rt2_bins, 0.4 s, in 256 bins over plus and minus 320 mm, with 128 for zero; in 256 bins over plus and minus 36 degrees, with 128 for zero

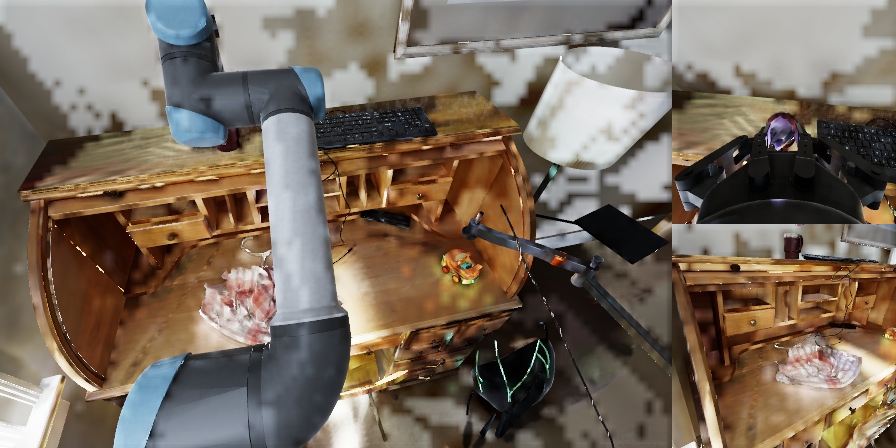R 880 107 736, 70 8 -71, 12 -99 0, 36. Camera 177 -14 1054, 66 -14 -74, -22 -98 -1

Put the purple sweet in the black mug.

0 137 130 125 128 127 133 255
